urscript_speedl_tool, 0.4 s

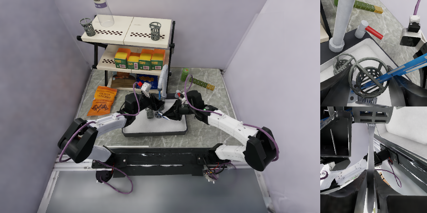R 43 677 345, -85 48 21, 41 86 -29, 13. L 9 682 445, 76 15 64, 63 -45 -64, 57. Camera 864, 2 86 51, 100 -2 0

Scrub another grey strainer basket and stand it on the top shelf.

speedl(in_tool([-0.016, 0.006, -0.024, 0.05, 0.02, -0.02]), a=5) # right
rq_move(255) # right
speedl(in_tool([0.000, 0.000, 0.000, 0.00, 0.00, 0.00]), a=5) # left
rq_move(208) # left
